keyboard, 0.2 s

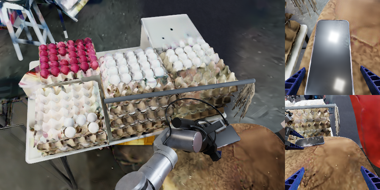R 564 681 141, -14 29 95, 99 3 14, 103. L 349 826 384, 70 64 32, 41 0 -91, 103. Camera 953, 5 80 59, 100 -6 0

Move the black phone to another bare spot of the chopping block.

L> d2 f1 s1
